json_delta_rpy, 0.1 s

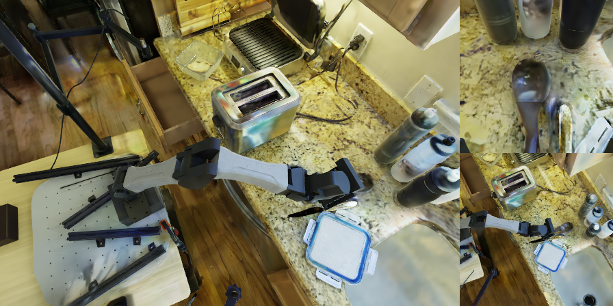R 568 -331 45, 80 -16 -57, -19 -98 1, 45. Camera 156 -398 826, 22 40 -89, 88 -48 0

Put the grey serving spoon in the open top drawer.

{"arm": {"position": {"x": 2.3, "y": -0.3, "z": -2.0}, "rotation": {"roll": 0.1, "pitch": 0.2, "yaw": 0.0}}}
